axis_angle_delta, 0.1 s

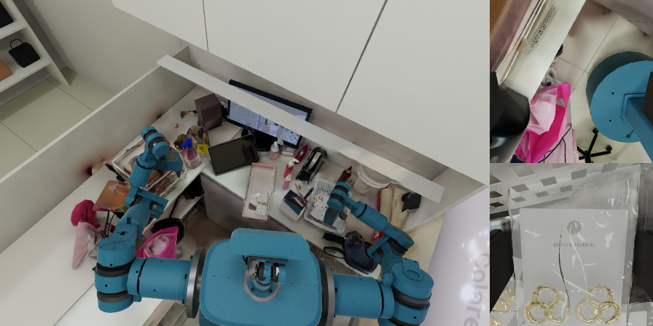R 403 -373 43, -3 -17 -99, -84 54 -7, 62. L 470 405 230, 4 -3 -100, -2 -100 3, 72. Camera -110 48 1288, 53 2 -85, 8 -100 2

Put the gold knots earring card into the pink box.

right position: 0.0 0.0 0.0; rotation: 0.33 0.94 -0.03 0.4; gripper: 5.6
left position: 0.0 0.0 0.0
